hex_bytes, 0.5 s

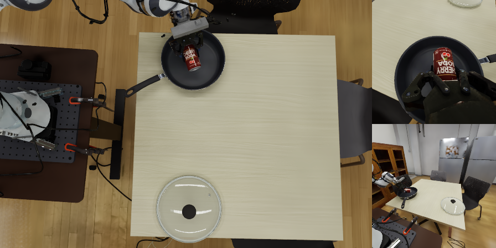R 20 1028 391, 22 76 -61, -94 0 -35, 58. Camera 1103, 0 99 10, 100 0 0

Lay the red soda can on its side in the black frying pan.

7407FF8C58007FF7F4C89
